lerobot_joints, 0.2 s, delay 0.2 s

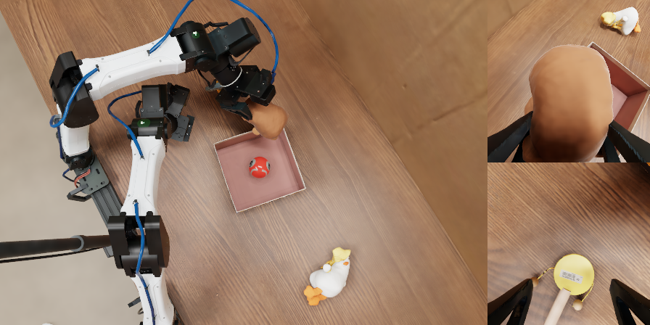R joints 62 134 109 -45 7 19, 270 214 55, 25 25 -93, 67 -74 -2, 70. L joints -6 113 103 -55 40 42, 449 96 211, 25 -67 -70, -86 -48 15, 56. Camera 282 -126 1129, 8 14 -99, 87 -49 1
{"right_j1.pos": 62.4, "right_j2.pos": 133.7, "right_j3.pos": 108.8, "right_j4.pos": -45.2, "right_j5.pos": 6.6, "right_j6.pos": 19.1, "right_grip.pos": 75, "left_j1.pos": -6.1, "left_j2.pos": 113.3, "left_j3.pos": 102.9, "left_j4.pos": -54.6, "left_j5.pos": 39.7, "left_j6.pos": 42.5, "left_grip.pos": 61}

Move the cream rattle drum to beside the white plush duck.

{"right_j1.pos": 62.1, "right_j2.pos": 136.0, "right_j3.pos": 106.3, "right_j4.pos": -41.9, "right_j5.pos": 6.1, "right_j6.pos": 17.8, "right_grip.pos": 74, "left_j1.pos": -6.1, "left_j2.pos": 113.3, "left_j3.pos": 102.9, "left_j4.pos": -54.6, "left_j5.pos": 39.7, "left_j6.pos": 42.5, "left_grip.pos": 19}
